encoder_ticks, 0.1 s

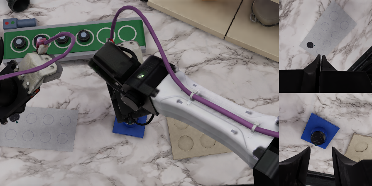R joints 52 116 94 -51 10 31, 272 27 80, 29 12 -95, 34 -94 -1, 43. L joints -4 76 62 -59 17 47, 254 263 139, 25 -31 -92, -80 -59 -2, 0. Camera 23 18 853, 35 0 -94, 3 -100 1
2637,3373,3121,1467,2159,2396,43,1999,2916,2756,1378,2245,2579,0

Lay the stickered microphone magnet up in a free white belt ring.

2649,3399,3154,1447,2181,2419,44,2004,2911,2740,1385,2269,2584,0
